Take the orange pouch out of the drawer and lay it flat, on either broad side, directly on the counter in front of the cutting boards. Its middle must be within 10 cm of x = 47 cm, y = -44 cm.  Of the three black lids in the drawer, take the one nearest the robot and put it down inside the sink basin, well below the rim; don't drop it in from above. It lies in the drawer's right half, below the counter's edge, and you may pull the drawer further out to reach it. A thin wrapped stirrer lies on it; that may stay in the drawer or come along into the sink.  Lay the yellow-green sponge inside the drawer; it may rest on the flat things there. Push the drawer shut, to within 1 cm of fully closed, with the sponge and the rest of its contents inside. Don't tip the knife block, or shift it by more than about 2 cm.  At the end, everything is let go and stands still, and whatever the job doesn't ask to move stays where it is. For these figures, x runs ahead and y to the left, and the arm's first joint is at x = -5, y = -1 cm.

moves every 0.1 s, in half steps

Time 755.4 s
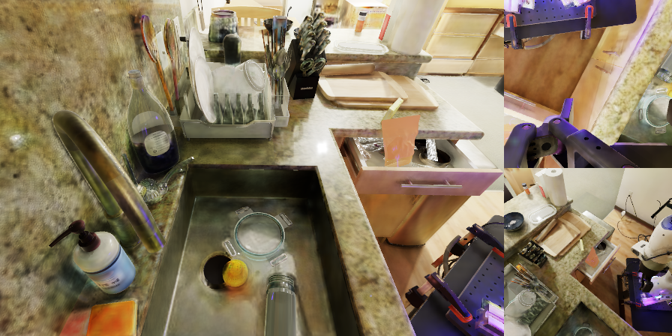C543 R613535338490598481412482455089e689480256

R510512510502506498460
R520526523506512497460
R533544539509520494460
R545556551511528494460
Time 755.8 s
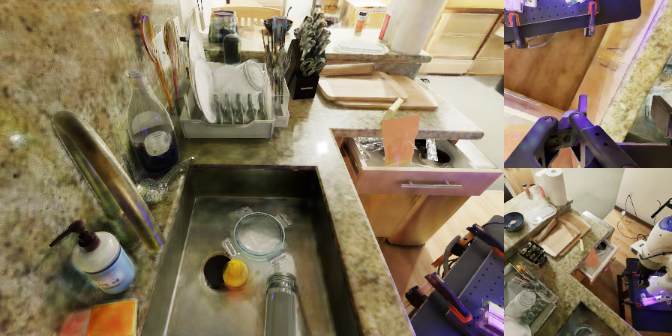C543 R615539341491598483410484459059e688480255

R552562556513532494460
R554562556515532493468
R556562553515532493478
R556562553517532493489
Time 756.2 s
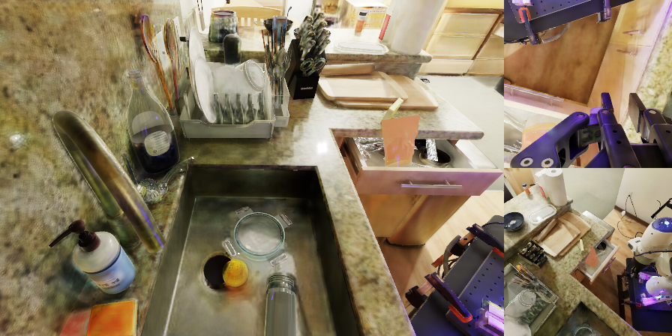C543 R621548350492599489405489472022e686480254

R556560553517534493500
R556560553517534491500
R555560551515534491500
R555560551515532491500
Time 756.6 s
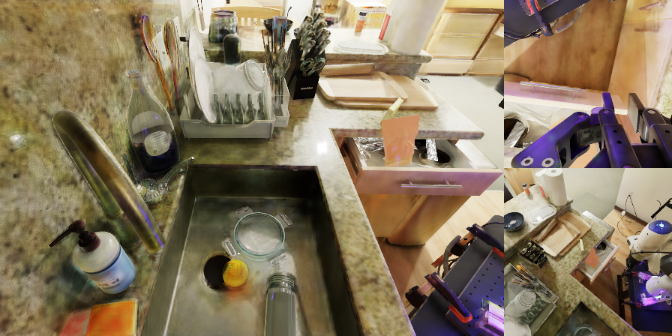C543 R628557358494600497401494487021e683480252

R556562553515532491500
R554564556515532491500
R554564558515534491500
R554564558514534489500
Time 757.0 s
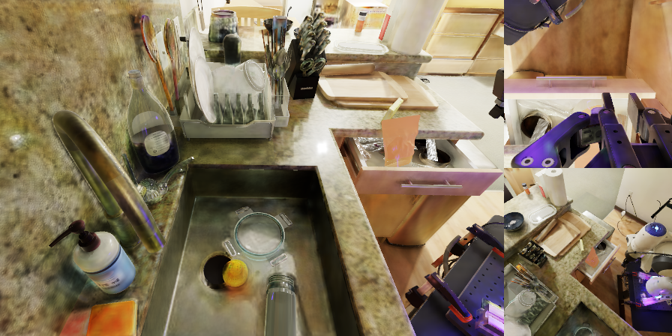C543 R636567366497600504400497502021e679479253

R554564558514532489500
R554562558514532489500
R554562556512532490500
R554562556512532490500
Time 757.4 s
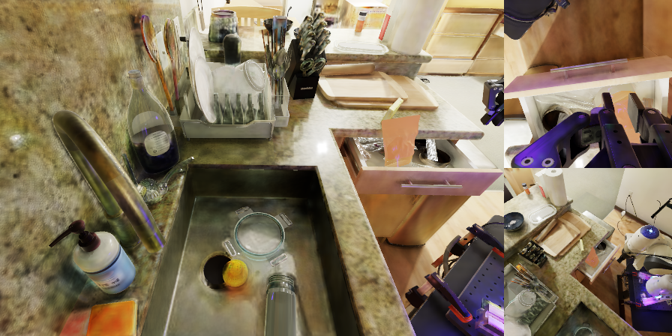C543 R643576374502599511401500517021e674476257

R552564556512532488500
R552564558512532488500
R552564558512532488500
R552564558512532490500
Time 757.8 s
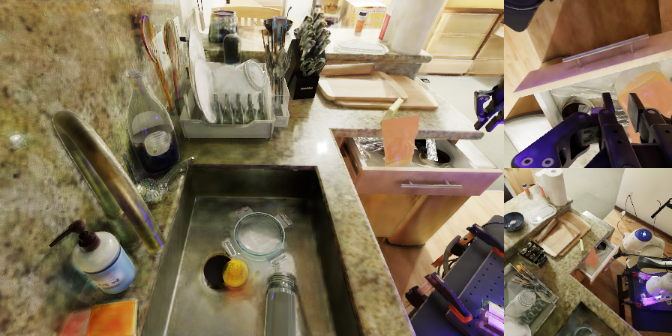C543 R651585382509598516405503532021e669473266

R552564558512532490500
R550566558512532490500
R550566558512530490500
R549566559513530492500
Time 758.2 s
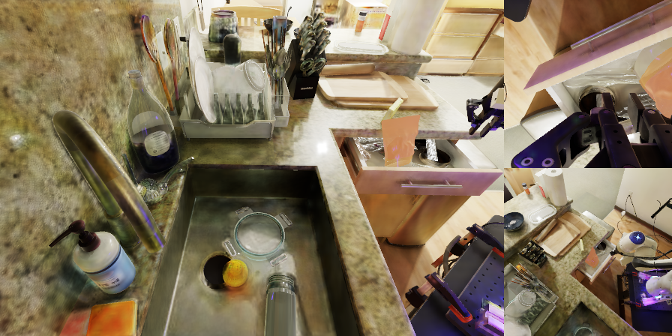C543 R658595390516596521412504547021e664470278

R547566561511530492500
R547564563511532492500
R546564567511532494500
R544564570511530494500
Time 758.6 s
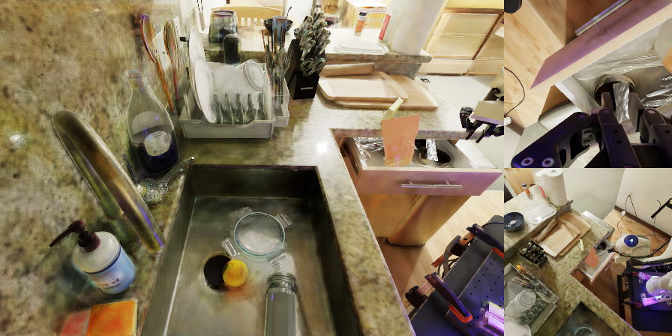C543 R666604397524594524420505560021e662470293

R542566570511528496500
R542568570511528496500
R540572570511528496500
R540574568511526496500
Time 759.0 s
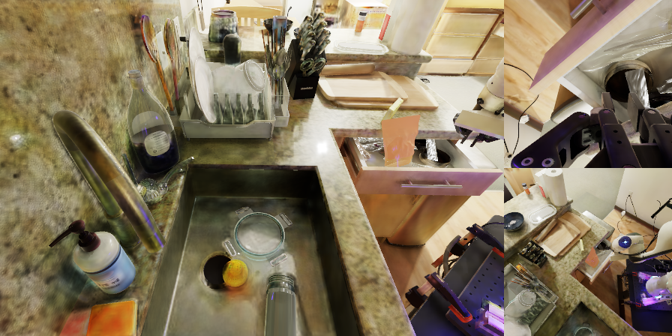C543 R673613404531592525429504570021e665472309

R540576568510524498500
R544576566510522498500
R547578563508520497500
R547578559508518497500
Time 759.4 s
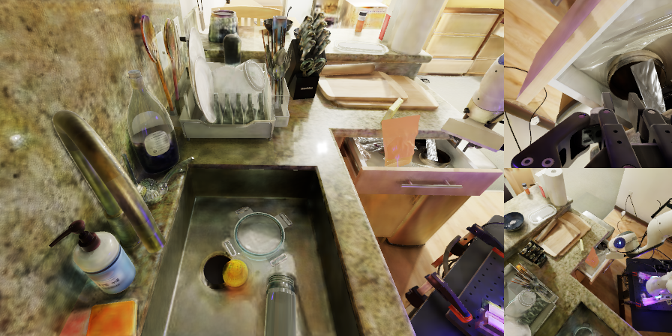C543 R679624411534590526437502578021e670478323

R534560547506512497500
R527554542506508497500
R522546537506506497500
R520540535506506497500
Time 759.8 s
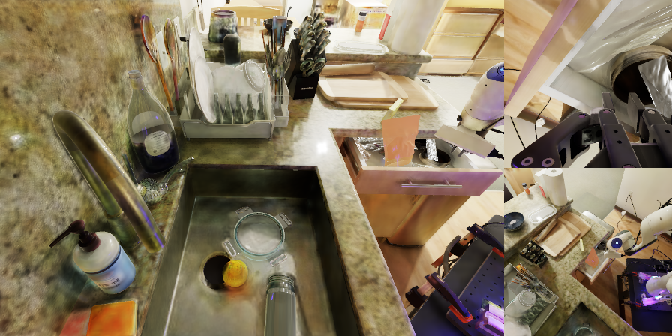C543 R683632415536590525441501580021e672483332

R518536532504504497500
R513524526
R510520523
R509518519
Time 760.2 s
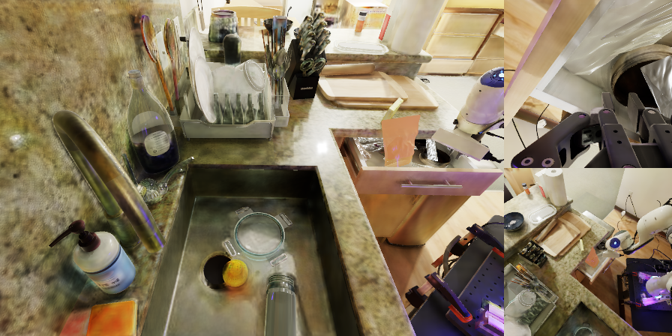C543 R685636417537590525442502581021e673486336

R509518519
R509518517
R509518519
R509518519
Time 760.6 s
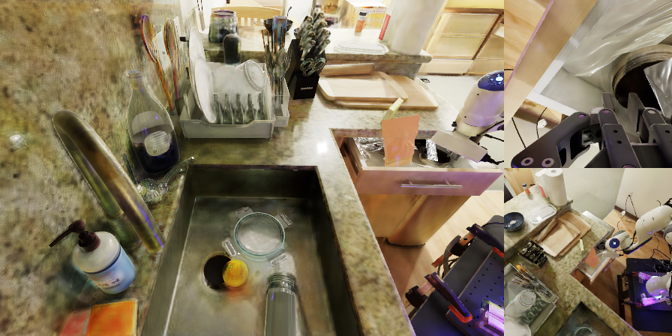C543 R686639418537590525442502581021e674488339

R507514517
R504510513
R500506512
R500502512
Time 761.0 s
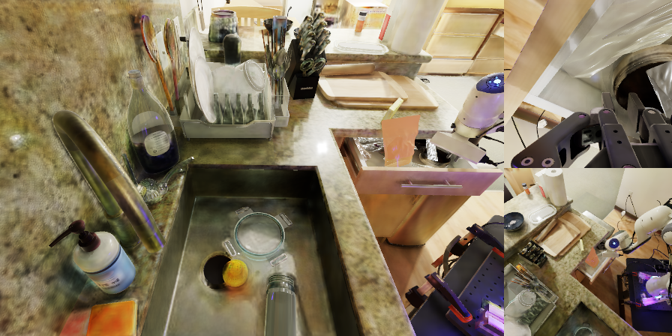C543 R687640419537590524442502581021e674489340

R500500512
R500500512
R499500508
R501502506
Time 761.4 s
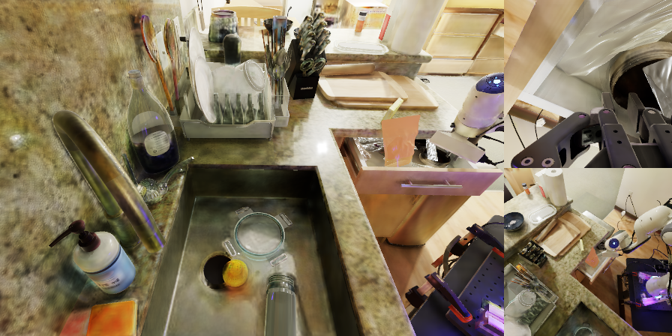C543 R687640420537589526442501581021e674489340

hold
hold
hold
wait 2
R502510502
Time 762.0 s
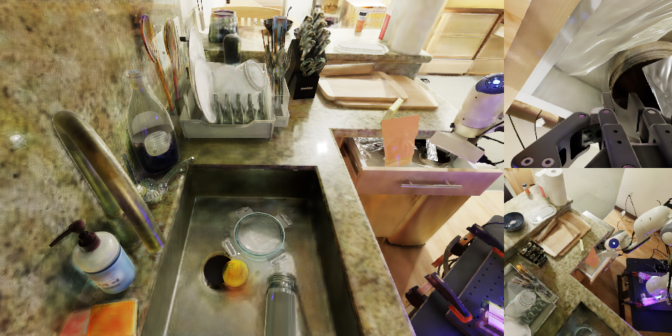C543 R687640420537589526442501581021e674490341

R507522505
R512534508
R514542510
R510534510
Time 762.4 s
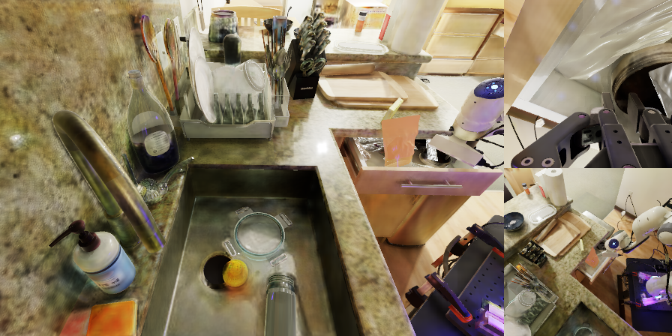C543 R689644421537589526442501581021e674492343

R508532511
R506526511
R506524511
R506520509
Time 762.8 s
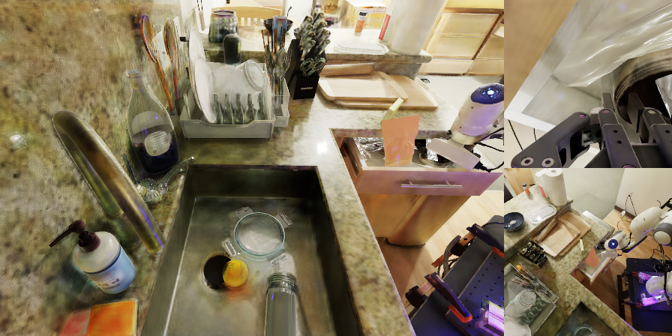C543 R690648422537589526442501581021e675495346

R505518507
R505518507
R503518508
R503518508
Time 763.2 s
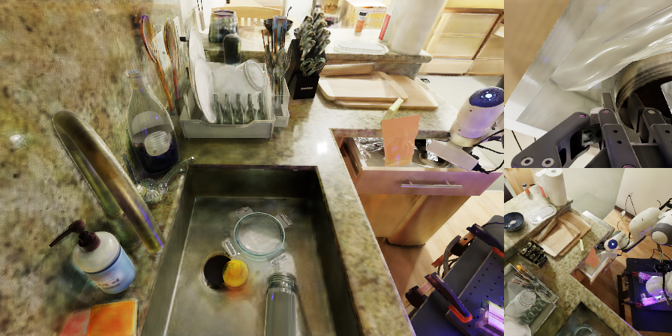C543 R691651422537589526442501581021e676497348

R501512506
R501508504
R501504504
R498500502
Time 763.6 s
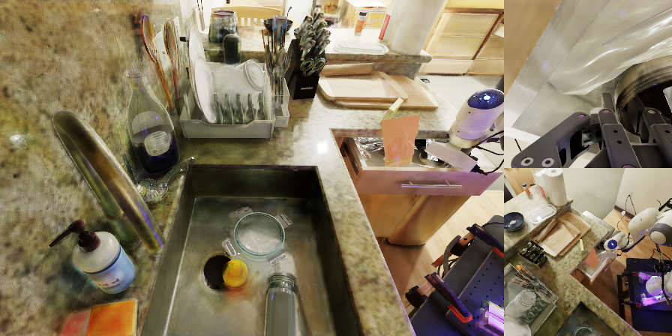C543 R691652423537589526442501581021e676499349

hold
hold
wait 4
R500500500500502500479
R500500500500502500479
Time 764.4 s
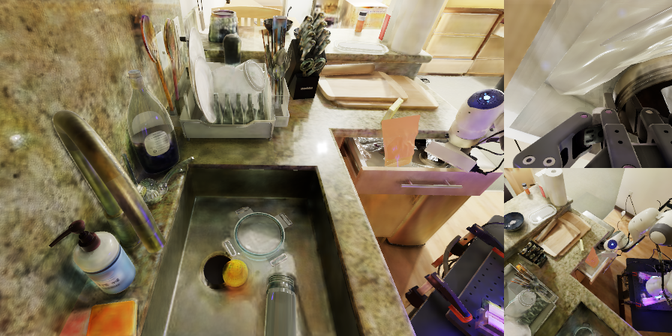C543 R691652423537589526442501581013e676499349

R500500500500500500483
R500500500500500500493
R500500500500500500493
R500500500500500500493
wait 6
R502484500
R502468498
R499452484492500503494
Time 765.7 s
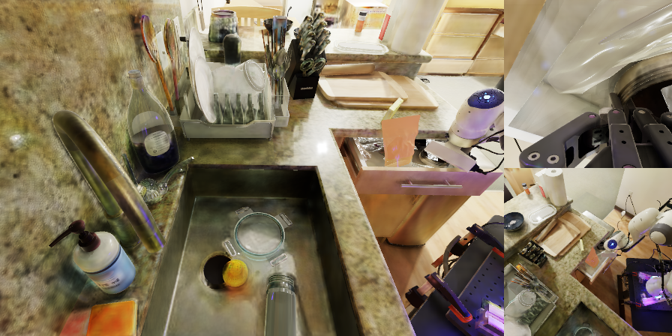C543 R691651424537589526442500582007e676498349

R499436468487500506494
R500434439475498510494
R500434417468498514494
R501438411460496517494
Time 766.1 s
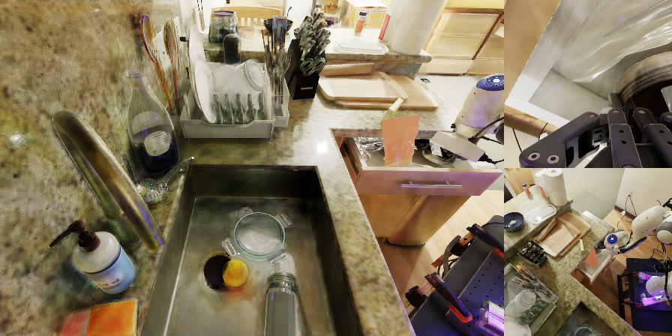C543 R690645420532593516443505582007e677493344

R503440410454496518494
R503444420450494519494
R498448431448494519494
R498444438450494519494
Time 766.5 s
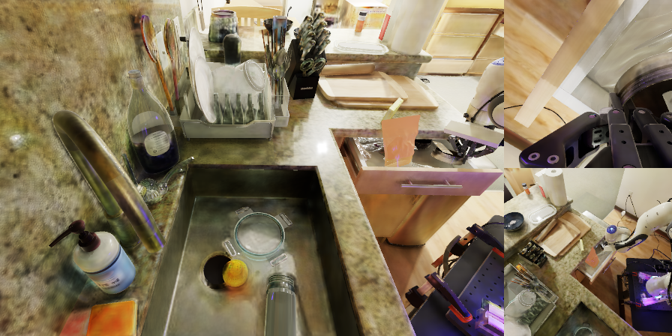C543 R691638411523597495443518580007e681488337

R495438446451494521494
R496426450462494517494
R496416450474494513494
R495414448485494509494
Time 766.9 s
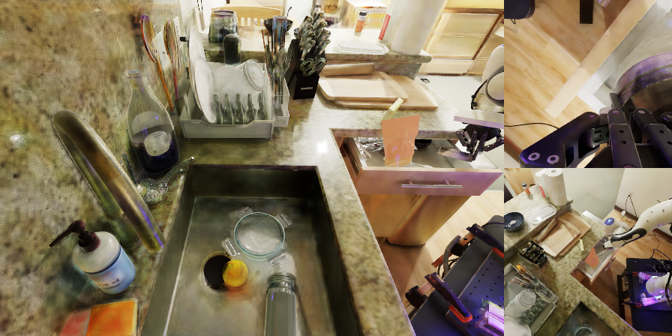C543 R691630407517597480441526576007e681485333

R497412444489494506494
R495432446490496504494
R496454450492496503494
R495474458492496503494
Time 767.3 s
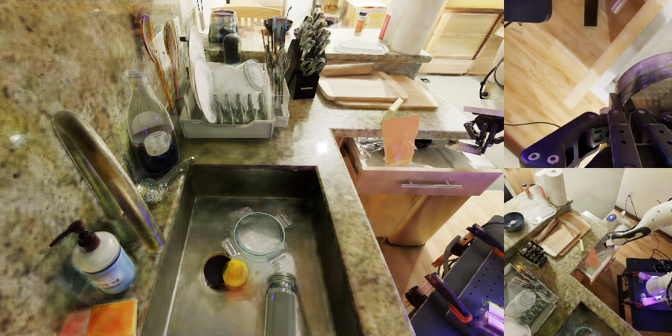C543 R691622405516596479440527576007e679481328

R494484463492496503494
R494488466493496505494
R495488468493496505494
R498488474494498503494
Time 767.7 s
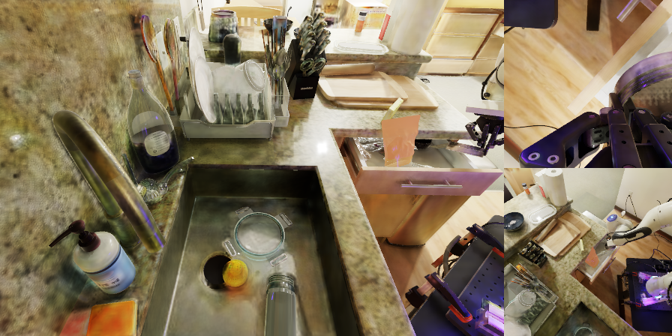C543 R690621402515596477439527575007e678480326

R499488482
R498492490
R497496496
hold
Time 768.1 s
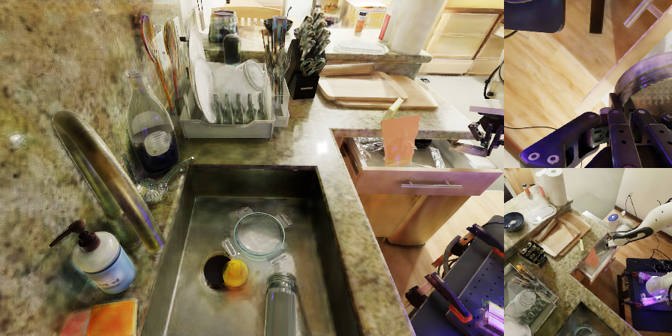C543 R690620400515596476439528574007e678479324

hold
R501504504
R501502504
R501502504
R501502504
R501502504
R501502504
R501502504
R501502504
R501502504
R501502504
R501502504
R501502504
R501502504
R495488493500494502494
R489472482501486504494
R463444462503472506494
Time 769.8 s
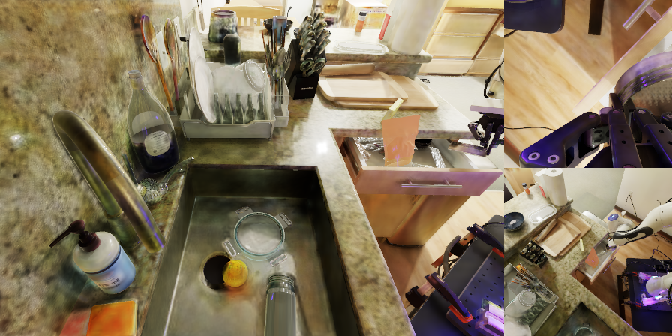C543 R689619400514596476436527572007e677479323

R440418443503458508494
R422416436505454505494
R420424433507454503494
R424438436506458501494
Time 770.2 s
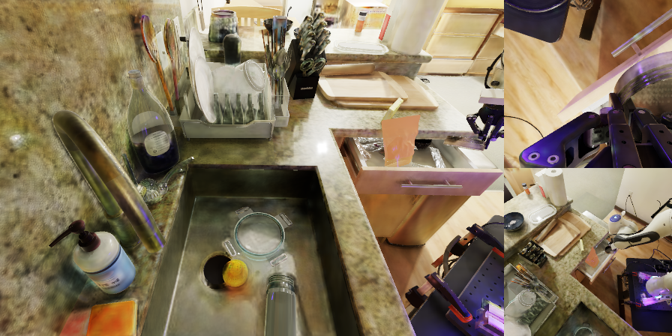C543 R677610395512597481421521557007e669474313

R422456444504462501494
R419468455504462501494
R419476463504464501494
R415484468506464501494
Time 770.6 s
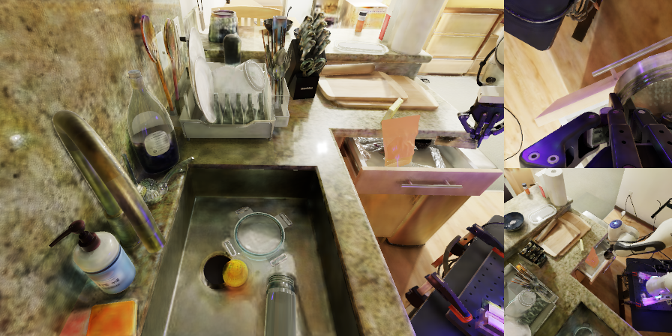C543 R663605391512598484411518542007e661471304

R414488472507466503494
R415490476507466503494
R417490480509468503494
R418492483509468503494
